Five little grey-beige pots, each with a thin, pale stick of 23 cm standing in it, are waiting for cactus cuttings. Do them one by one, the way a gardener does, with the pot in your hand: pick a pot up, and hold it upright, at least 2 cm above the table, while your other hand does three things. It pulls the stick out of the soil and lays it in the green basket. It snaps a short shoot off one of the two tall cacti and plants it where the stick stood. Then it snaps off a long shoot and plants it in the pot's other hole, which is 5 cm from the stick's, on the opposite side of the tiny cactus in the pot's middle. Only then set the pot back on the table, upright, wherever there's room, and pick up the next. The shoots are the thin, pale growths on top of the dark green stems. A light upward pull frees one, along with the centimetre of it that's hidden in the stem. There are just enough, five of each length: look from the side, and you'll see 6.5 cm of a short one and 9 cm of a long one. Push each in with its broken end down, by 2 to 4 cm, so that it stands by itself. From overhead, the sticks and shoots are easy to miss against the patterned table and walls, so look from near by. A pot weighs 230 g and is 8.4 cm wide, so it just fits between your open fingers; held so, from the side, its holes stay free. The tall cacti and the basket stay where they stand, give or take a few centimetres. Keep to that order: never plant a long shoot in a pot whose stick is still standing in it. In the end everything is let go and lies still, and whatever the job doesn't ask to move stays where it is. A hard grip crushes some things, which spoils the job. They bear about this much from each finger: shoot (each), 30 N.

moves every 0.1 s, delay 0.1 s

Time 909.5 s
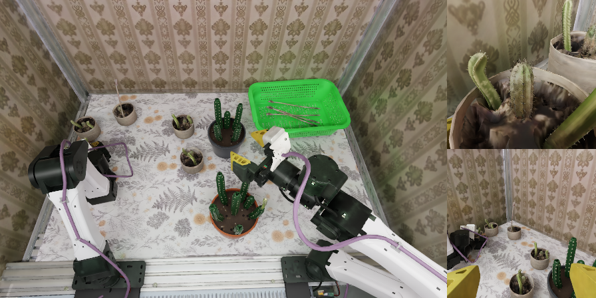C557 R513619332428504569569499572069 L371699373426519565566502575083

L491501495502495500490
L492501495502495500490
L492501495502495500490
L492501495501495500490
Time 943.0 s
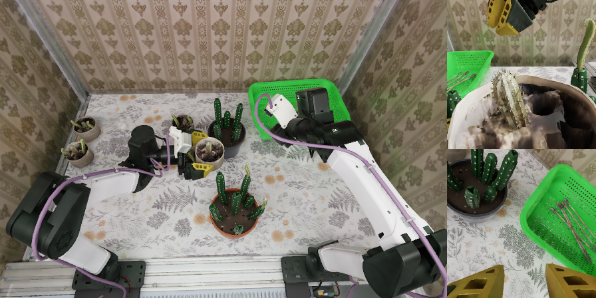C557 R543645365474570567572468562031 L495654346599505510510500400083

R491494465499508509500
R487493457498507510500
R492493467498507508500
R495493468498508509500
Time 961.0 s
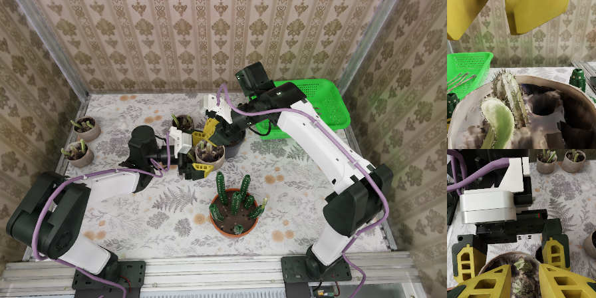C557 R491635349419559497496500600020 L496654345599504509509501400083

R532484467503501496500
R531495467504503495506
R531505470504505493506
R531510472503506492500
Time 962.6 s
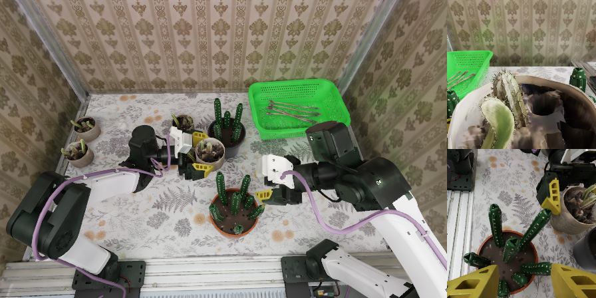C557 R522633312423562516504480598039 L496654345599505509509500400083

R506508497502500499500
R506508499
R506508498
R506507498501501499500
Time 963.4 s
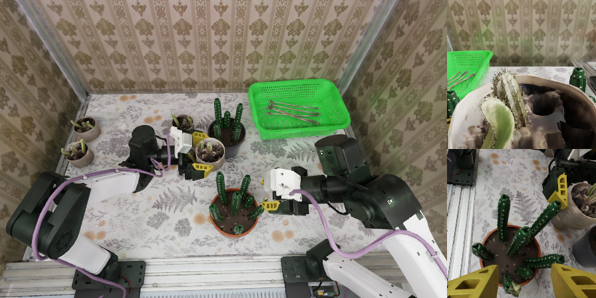C557 R525635308423561518503475597039 L496654345599505509509500400083

R501505504
R501505504
R501504503
R500502502
hold
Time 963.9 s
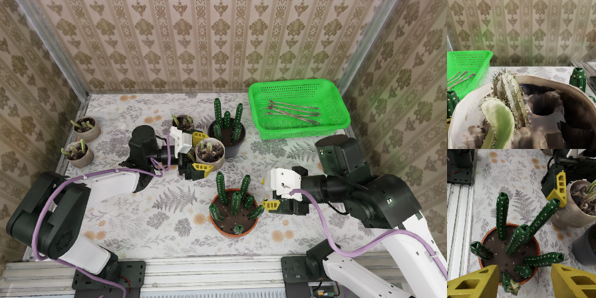C557 R526635308423561519504475597039 L496654345599505509509500400083

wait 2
R501505504500505501500
R501510507501509501500
R501513511502513502500
R500506515505516503500
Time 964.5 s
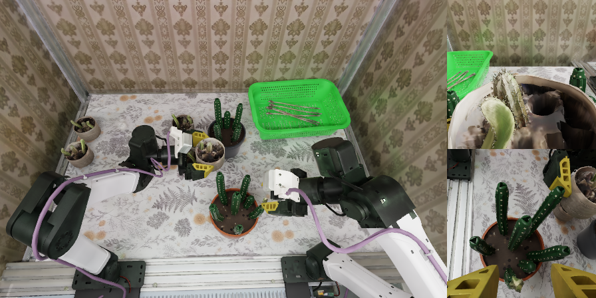C557 R527640308426564520507479597039 L496654345599505509509500400083

R497504511505509504500
R496503507505504504500
R496503503505499504500
R495499503505498504500
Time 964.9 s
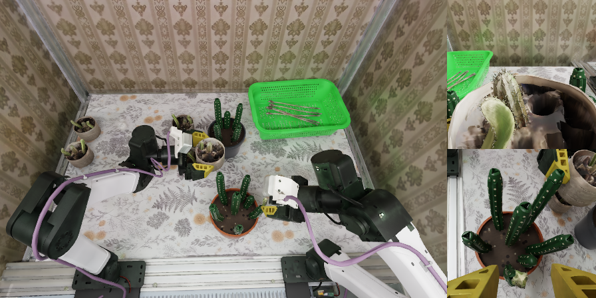C557 R528645308427563526514477596039 L496654345599505509509500400083

R496497504505499504500
R495496504505499504500
R496498503504499504500
R496498503504499504500
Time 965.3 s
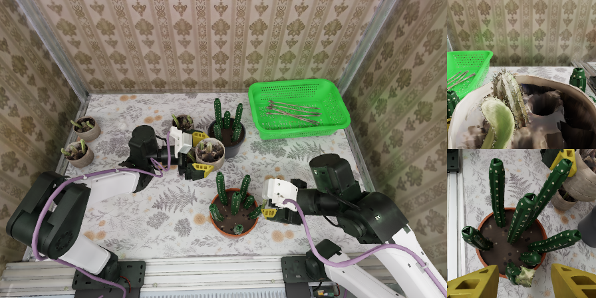C557 R528648308427564525514477596039 L496654345599505509509500400083

R497498504504499504500
R497497504504500504500
R496495504504499504495
R494492503504498504495
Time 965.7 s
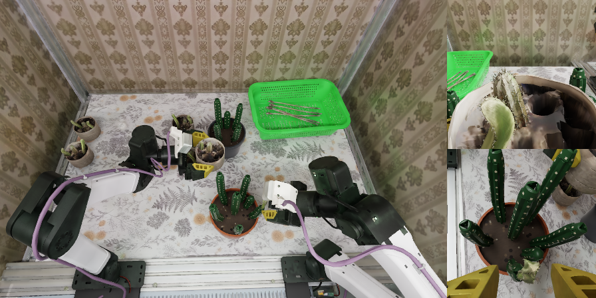C557 R529651308428565526515478596039 L496654345599505509509500400083

R494490504505498504490
R494490504505498504490
R494490504504498504490
R494490504504499504490
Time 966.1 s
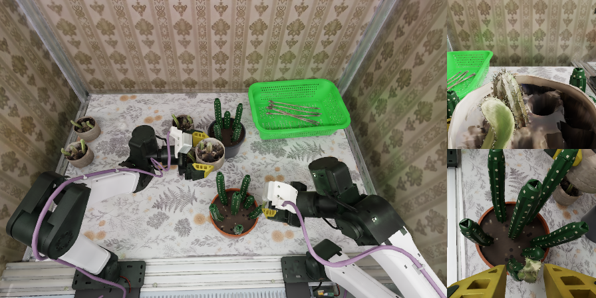C557 R529651308428565526515478596026 L496654345599505509509500400083

R495491503504499504490
R496493502503499503490
R497495500501499502492
R498497499500499501495
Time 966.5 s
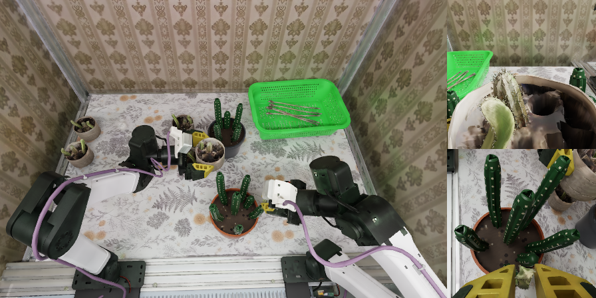C557 R528649309426562528515475596012 L496654345599505509509500400083

R499498499
R499498500
R499498500
R499498499
R499498500
R499498500
R499498500
R499498499
R499498499
R499498500
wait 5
R500495500
R500491500
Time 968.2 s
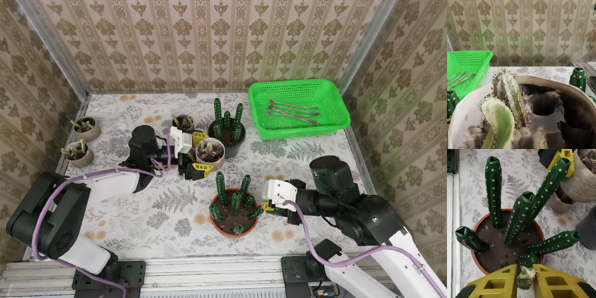C557 R528649309426561527514475596010 L496654345599505509509500400083

R500485500
R501482500
R503483499
R506488498497502497500
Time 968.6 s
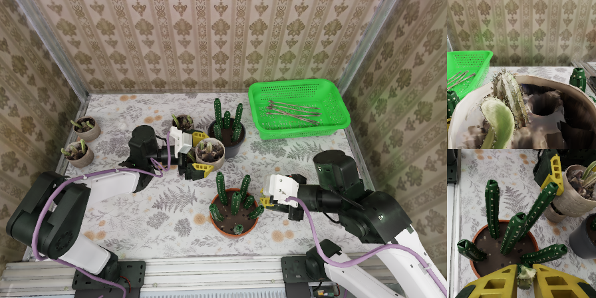C557 R526641310423557528514472595010 L496654345599505509509500400083

R503488501496503495500
R499484504496503494500
R491487515496504494500
R485495523497507493500
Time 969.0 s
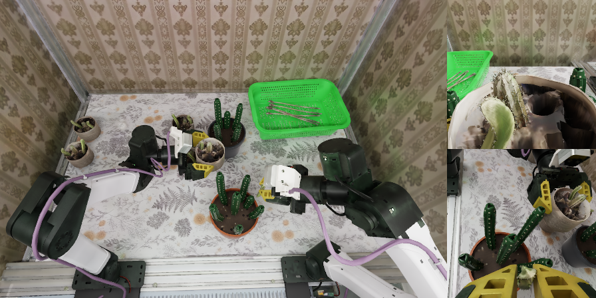C557 R523631311421555526512471595010 L496654345599505509509500400083

R484503530497509492500
R482500536500510493500
R481492541503511494500
R480489540505511495500
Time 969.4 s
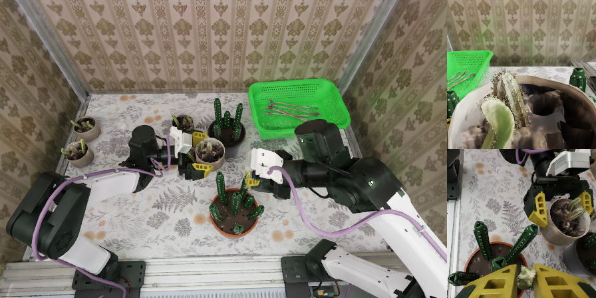C557 R516630316423560523510476597010 L496654345599505509509500400083

R479489540505510495500
R480489539506510496500
R480488540506510496500
R481491539505510495500
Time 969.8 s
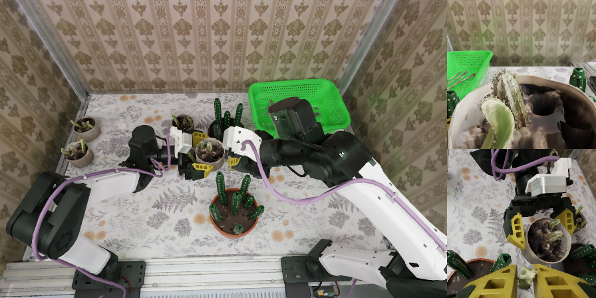C557 R505626327425561526512474596010 L496654345599505509509500400083

R483493536504510495500
R487496531504510495500
R491498526504509495500
R495500521503508496500
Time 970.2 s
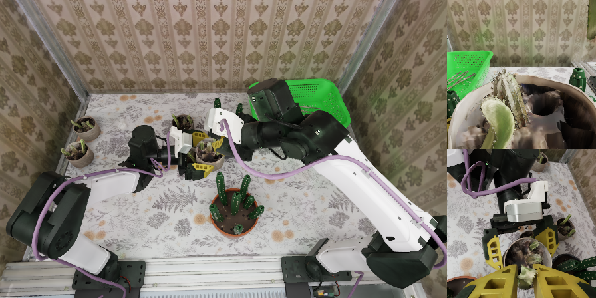C557 R496622336427561529514472595010 L496654345599505509509500400083

R499505518503508496500
R502511514502508496500
R503514512502507496500
R503517512502507495500
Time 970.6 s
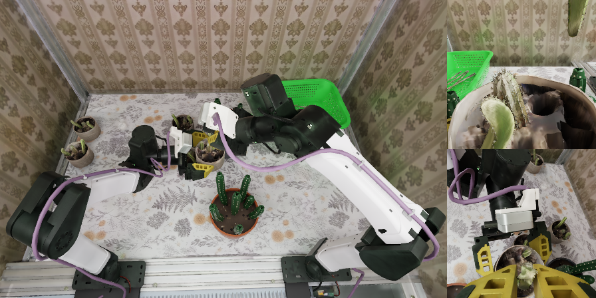C557 R494621339427561531515470594010 L496654345599505509509500400083

R503522511501507495500
R504524511501507494500
R504524510501507494500
R505519509501507495500
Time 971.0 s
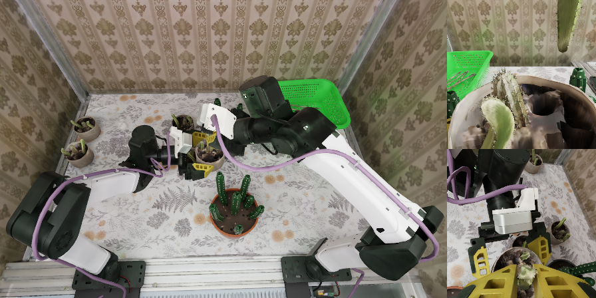C557 R493623340427560532516470594010 L496654345599505509509500400083

R506516508501507495500
R507514508501507495500
R507513507501507495500
R507514507501507495500
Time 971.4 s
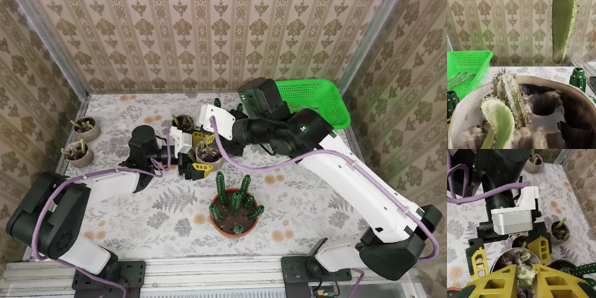C557 R493625340427560532516469594010 L496654345599505509509500400083

R507514507501507495500
R507511506501506495500
R506504505501505497500
R505500503501503499500
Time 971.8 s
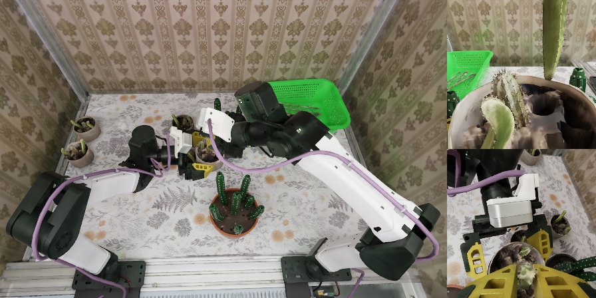C557 R494628341430563534518469593010 L496654345599505509509500400083

R503500501
R502500500
R501498499
R501497499
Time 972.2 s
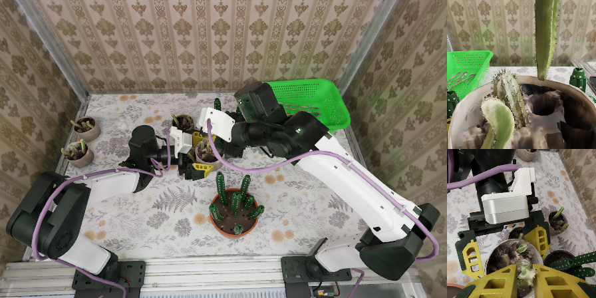C557 R494629342432564536520469593010 L496654345599505509509500400083

R501497499
R501497499
R501498499
hold
hold
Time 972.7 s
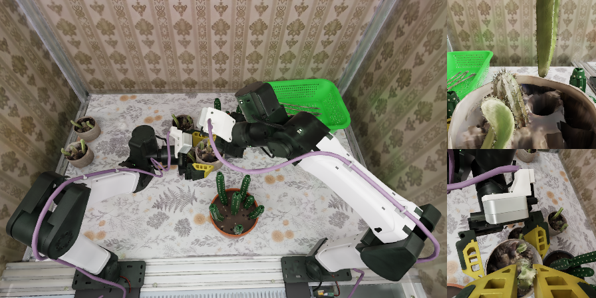C557 R494628342431563536520468593010 L496654345599505509509500400083

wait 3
R499506500499500498500
R498511500498499498500
R498514500497499497500
R497515501497499497500
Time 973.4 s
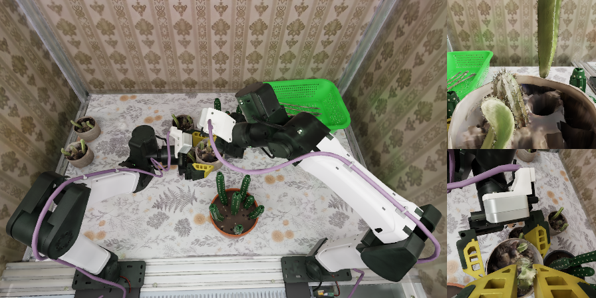C557 R495629342432564536520469593010 L496654345599505509509500400083

R497512501498499497500
R496514502497499497500
R496516502497499496500
R495518503496499496500
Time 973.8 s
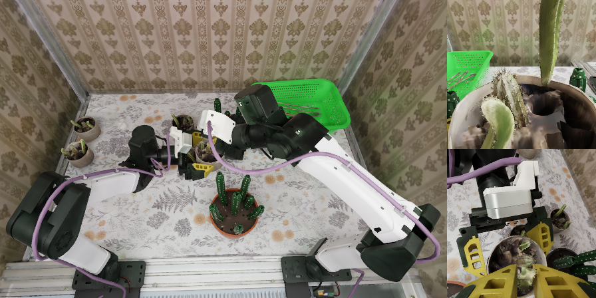C557 R495630341432565535519469593010 L496654345599505509509500400083

R495519503496499496500
R495519503496499496500
R495517503496499496500
R495515503497499497500
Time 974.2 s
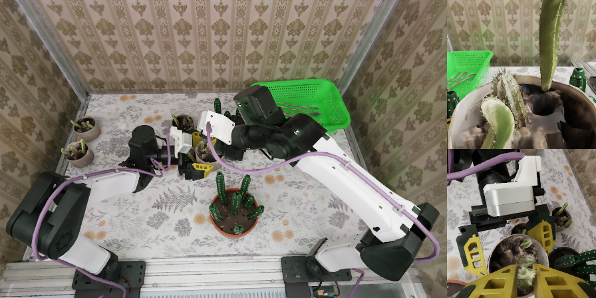C557 R495632341433566535519470593010 L496654345599505509509500400083

R496514503497499497500
R497510502498499497500
R498506500
R499502499
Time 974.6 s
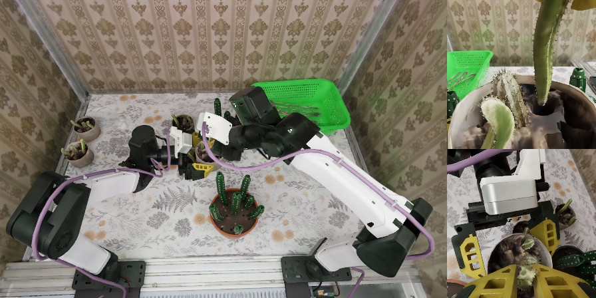C557 R494635342434568533518472594010 L496654345599505509509500400083

hold
hold
hold
hold
hold
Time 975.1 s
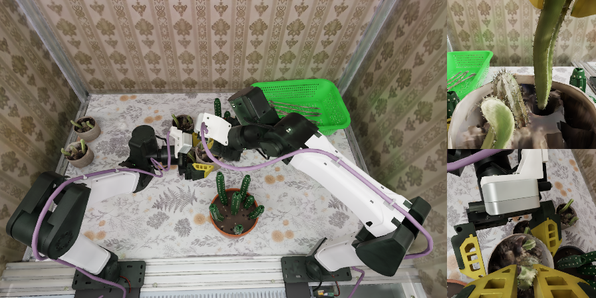C557 R493635342435568533518472594010 L496654345599505509509500400083

hold
R499506499498500499500
R498511498497500498500
R497514498497500497500
R498514498497500497500
R499515499496500497500
R499518500496500497500
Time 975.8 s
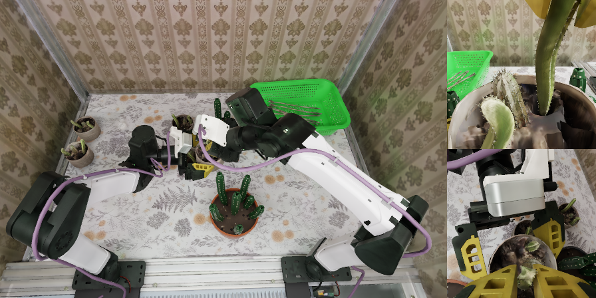C557 R493636342435569532517472594010 L496654345599505509509500400083

R499521501495500496500
R499523501494500496500
R499525501494500495500
R499523501494500496500
